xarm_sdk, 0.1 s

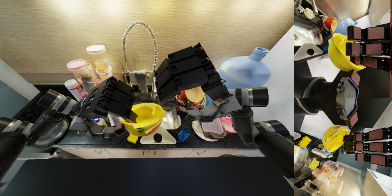R 280 -66 505, -83 55 -8, 48 79 38, 44, tips -22 92 161, -33 137 165, -36 158 140, -32 177 114. L 262 55 426, -85 -50 -17, -42 84 -33, 0, tips -12 -101 155, -26 -111 131, -26 -106 87, -25 -124 62. Base. Camera 110 2 724, 67 -1 -74, -1 -100 0
right.set_servo_cartesian([280.0, -66.3, 505.4, 101.7, -67.1, -134.0])
right.set_gripper_position(321)
right.move_thumb(-22.5, 92.0, 161.1)
right.move_index(-32.7, 137.3, 165.2)
right.move_middle(-35.5, 157.9, 140.3)
right.move_ring(-32.1, 176.8, 113.6)
left.set_servo_cartesian([261.8, 55.4, 426.1, -116.9, -68.1, 145.4])
left.set_gripper_position(0)
left.move_thumb(-11.7, -101.2, 155.0)
left.move_index(-26.3, -110.5, 131.0)
left.move_middle(-25.7, -105.5, 87.0)
left.move_ring(-24.7, -123.7, 62.3)
base.move(0.0, 0.0, 0.0)

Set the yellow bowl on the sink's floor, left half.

right.set_servo_cartesian([281.1, -77.6, 517.1, 102.1, -67.0, -134.6])
right.set_gripper_position(320)
right.move_thumb(-22.5, 92.0, 161.0)
right.move_index(-33.3, 137.3, 165.1)
right.move_middle(-35.5, 157.8, 140.2)
right.move_ring(-31.9, 177.0, 113.7)
left.move_thumb(-11.8, -101.2, 155.1)
left.move_index(-26.6, -110.8, 131.2)
left.move_middle(-24.9, -105.4, 86.8)
left.move_ring(-24.4, -123.5, 62.1)
